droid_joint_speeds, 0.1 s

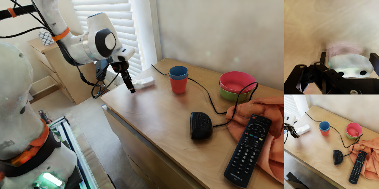R joints 48 18 -22 -152 -14 175 63, 400 183 11, 15 -6 -99, 38 93 0, 77. Camera 136 -391 441, 38 70 -61, 79 -58 -18

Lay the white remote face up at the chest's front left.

[-0.12, -0.04, 0.12, 0.02, 0.07, -0.08, -0.10, 0.60]
